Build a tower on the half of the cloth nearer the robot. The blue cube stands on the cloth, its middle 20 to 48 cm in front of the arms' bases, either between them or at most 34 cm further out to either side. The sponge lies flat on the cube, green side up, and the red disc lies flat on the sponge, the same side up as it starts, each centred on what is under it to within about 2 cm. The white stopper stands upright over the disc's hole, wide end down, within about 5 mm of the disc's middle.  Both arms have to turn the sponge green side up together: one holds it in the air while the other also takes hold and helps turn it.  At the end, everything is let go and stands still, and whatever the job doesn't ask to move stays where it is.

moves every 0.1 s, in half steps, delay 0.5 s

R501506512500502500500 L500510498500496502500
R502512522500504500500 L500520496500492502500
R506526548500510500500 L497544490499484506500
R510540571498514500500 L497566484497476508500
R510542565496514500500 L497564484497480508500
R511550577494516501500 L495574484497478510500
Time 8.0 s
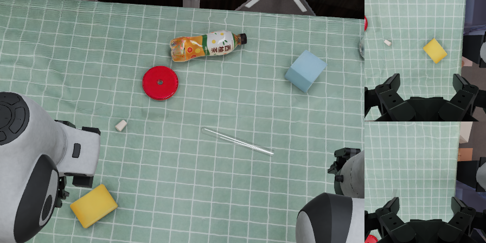C574 R570700269501600498491498400085e561615153 L447702281498600499490499401085e436615164

R511554585494518501500 L493580485497474510500
R512556595494520501500 L491590485495470512500
R508544576494514501500 L491574489495478510500
R507546580494514501500 L491578489495476510500
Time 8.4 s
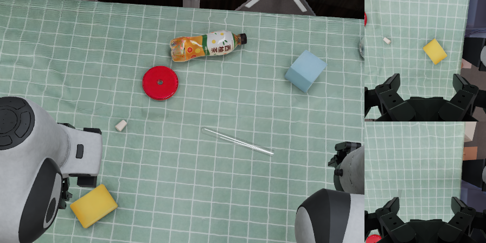C574 R571702274501600501488501401085e561613157 L447706280496600499498499400085e437615165

R507548584496516500500 L491580489495474512500
R508552594496520500500 L491590485495470512500
R506544574496516500500 L491576487495478510500
R507548578496516500500 L491580485493476511500
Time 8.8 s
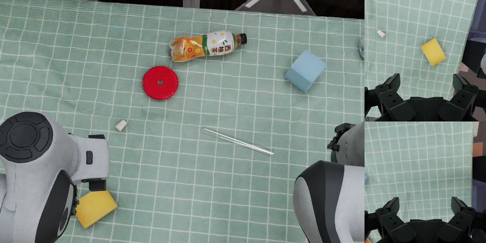C574 R573708285501600500481500402085e562609170 L447715278493600498510499400085e439615166

R509552584496516500500 L491582485493474513500
R510554593498518500500 L490590483493470515500
R508546576498516500500 L491576487495478512500
R509550580496516500500 L491578485495478510500
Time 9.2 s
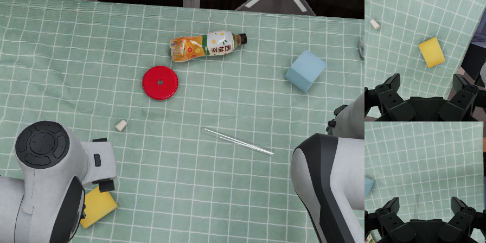C574 R574713295501600500475500403085e563607183 L447725276489599496522499402085e441613170

R509554584496516500500 L491580485495476510500
R510556593498518500500 L490588483495472512500
R509548578498514500500 L493574485493478511500
R509552582498516500500 L495570484493482509500
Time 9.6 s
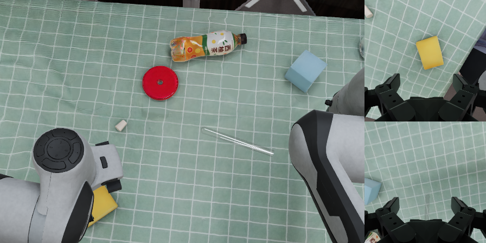C574 R575718305500600500468500405085e564608195 L447734274486599493534499406085e444611176

R511554585498516500500 L495566486493482509500
R512556593498518500500 L495568486495480508500
R510548575498514500500 L495556488495484506500
R511552581498516500500 L497548488496488504500
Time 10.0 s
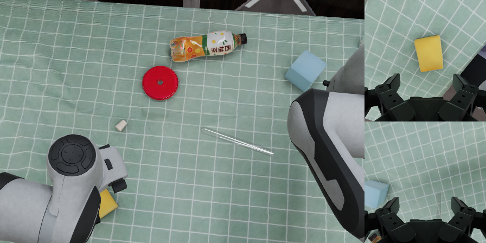C574 R576723315500600500462500408085e566610207 L446743272482598491545500411085e446609184

R511556585498516498500 L497542490496490504500
R514558595500518498500 L497538490496492504500
R513550577500514498500 L499532492496494502500
R513554581500514498500 L499526492
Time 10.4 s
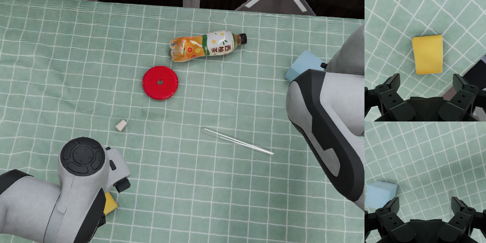C574 R577728325500600500456500410085e567613218 L445750271480597488553500415085e447608193

R513556585498516498500 L499522494
R516556589500518498500 L500518496
R514548575498514498500 L500516496
R514548567498512498500 L500516496
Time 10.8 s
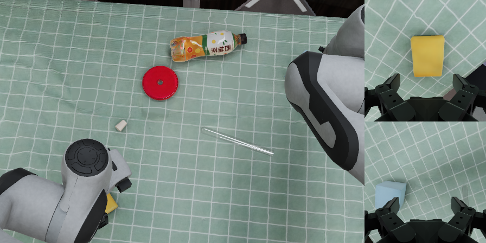C574 R578734335499600500450500414085e568618228 L445753270479597487556501417085e447607198

R513542559498512498500 L500516496
R510536551496512498500 L500512496
R510532545496510498500 L502508498
R507528538496508498500
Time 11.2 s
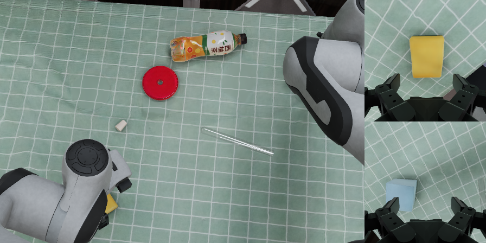C574 R579739345499600501444500417085e570624237 L445754270479597486557500418085e447607199

R507526530496508498500 L500498504
R506524526496508498500 L501494506
R506524524496508498500 L499494506
R506524524496506498500 L498496504
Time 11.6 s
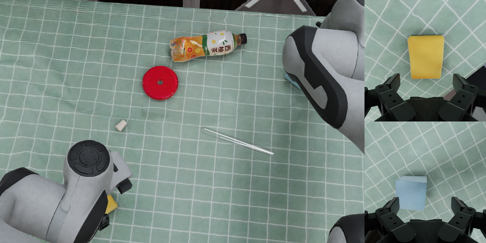C574 R580743352499600501441500419085e570630243 L445756269479597485557499418085e447607201

R504524524496506498500
R504522520496506498500
R503520514496506498500
R503518510496506498500
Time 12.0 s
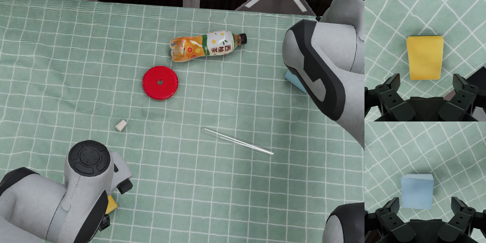C574 R581745355499600502439501421085e571633246 L445756269479597485557499418085e446607202

R501516506494504499500
R500514504494504499500
R501514506496504498500
R501514506
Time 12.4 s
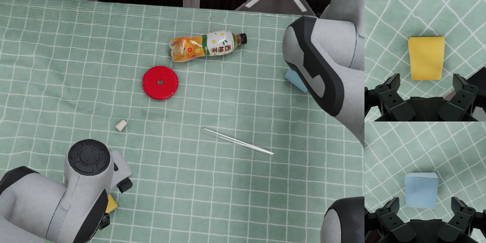C574 R581746358499600502438501421085e571634248 L445756270479597485557500418085e446607202

R501512506
R500508502
hold
R502496500
